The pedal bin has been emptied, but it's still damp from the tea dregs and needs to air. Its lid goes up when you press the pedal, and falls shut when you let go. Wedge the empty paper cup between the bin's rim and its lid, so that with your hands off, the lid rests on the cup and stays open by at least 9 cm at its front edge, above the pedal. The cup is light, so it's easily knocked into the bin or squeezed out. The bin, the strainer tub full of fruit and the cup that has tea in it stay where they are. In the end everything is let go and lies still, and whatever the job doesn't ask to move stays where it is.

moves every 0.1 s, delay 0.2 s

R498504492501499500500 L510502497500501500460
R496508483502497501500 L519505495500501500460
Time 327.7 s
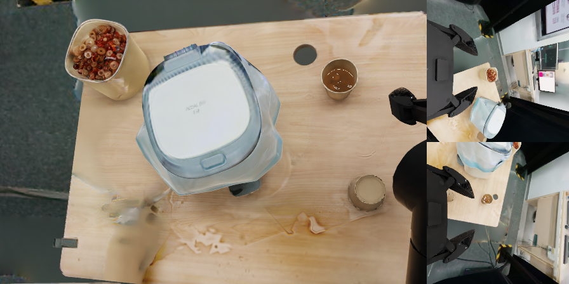C570 R540661310488582557598500521093e520621202 L346628296536558573590500456092e373609183

R494522467505494502500 L537511490500503500460
R494533458508491502500e483479435 L552514486500505500460e524481466
R495544447508489505500e497471433 L560519483499506500460e518468458
R497546444509486504500 L562523479498508500460
R498548442509486505500 L564525479498509499469
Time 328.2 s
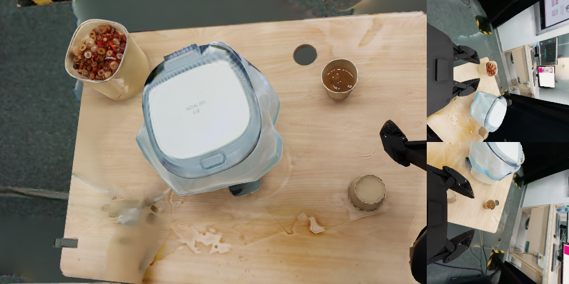C570 R534670297473571565592499538093e515615184 L364634291539558572587502451031e381603172

R495548444509485507500e532480479 L563528478498509499484e500461470
R497546445507486507500e542487492 L560531478499508499500e498465476
R496546445505487506500 L557534477498507498500
R492540456503491506500 L546533480498505498500
R493533469501494504500e519506519 L535529485499503498500e486486495
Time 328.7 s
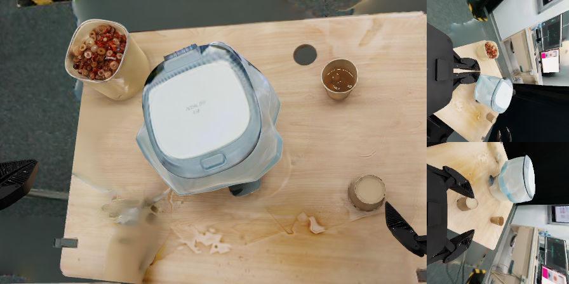C570 R531691271448553567578497562093e525607172 L394648282548559565580502440000e382587159

R494521485501497502500e516503513 L521521489e477487497
R495516492 L514515490
R495507498 L507507495
R498502500 L502503498e493497500
R500501501 Le493498500
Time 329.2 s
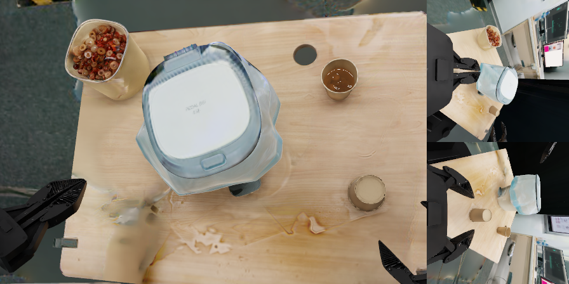C570 R528701262443550565575499566093e531609177 L404657277551558564578500438000e379582157

hold
hold
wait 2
R498501502 L504510497
R497503504 L508520494
R496505507 L513536490e483504507
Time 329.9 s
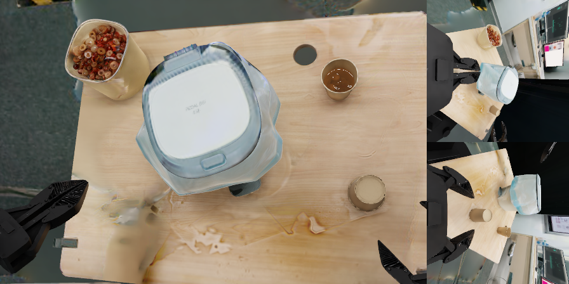C570 R528701263443550565575499566093e531610178 L404659276551558564578500438000e376583157

R495507509e506502507 L517546488e479509511
R494508510e508502508 L522553485
R494508508 L522553488
R493507509 L525551491e493524519
R494507510 L527550491e491525521
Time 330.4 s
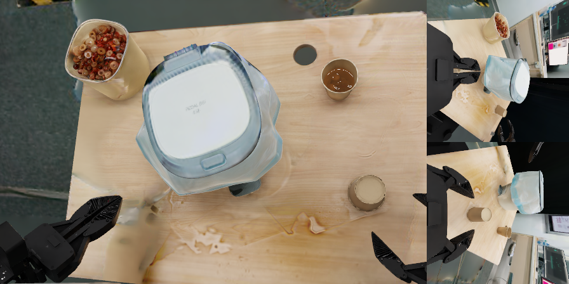C570 R526705267443550565575500566093e532611182 L412681271551558564578500438000e374588162

R493507510 L535546491499500500500
R493508509 L539543494499498500500
R493508509e504503510 L546534500499491500500e523524515
R493508509e505502510 L548530502498486501500e530521513
R493508507 L558520504497484500500
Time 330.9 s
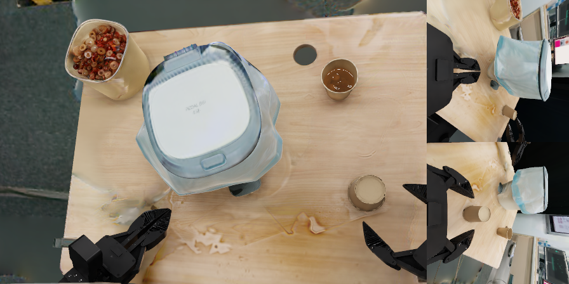C570 R522709272443550565575499566093e532614187 L428704268544560567583502444000e380600170

R493508508 L558514509496481500500
R494507508 L554505516497482499500e530519521
R494506507 L549501520497485499500e512524531
R495505505 L538499522499492500500
R496504504 L529498523500495500500
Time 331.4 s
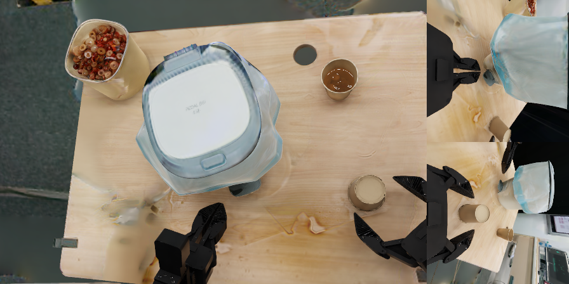C570 R520712276443550565575499566093e533615191 L452711273519565574597500475000e395609178

R497502503e505499503 L514500517499496500500e500513523
R498501502e506498502 L510498514e495510518
L503499507
L501500503
hold
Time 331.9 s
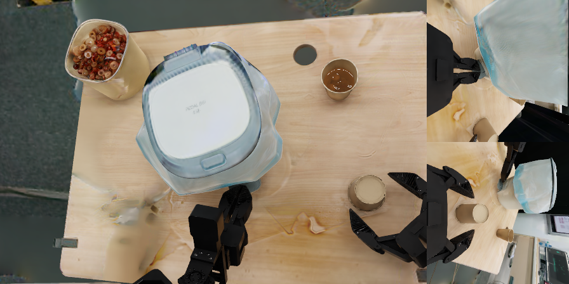C570 R518713277443550565575499566093e533616193 L460711281516565574598500479000e397616188

hold
hold
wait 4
R500500500500500500460 L500504500
R500500500500500500460 L500509500
R500500500500500500466 L500510500
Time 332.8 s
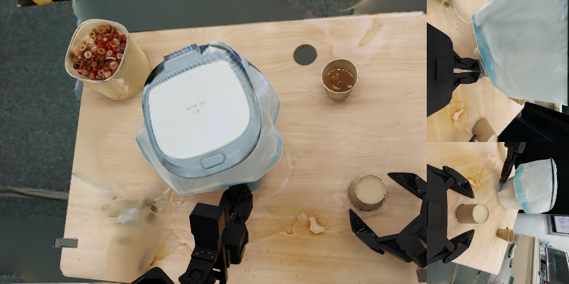C570 R518713277443550565575499566090e534616193 L460711281516565574598500479000e396616189

R500500500500500500483 L501510501e492508517
R500500500500500500494 L501510501e490509520
R500500500500500500494 L501510501
R500500500500500500494 L499512497
R500500500500500500504 L498514494
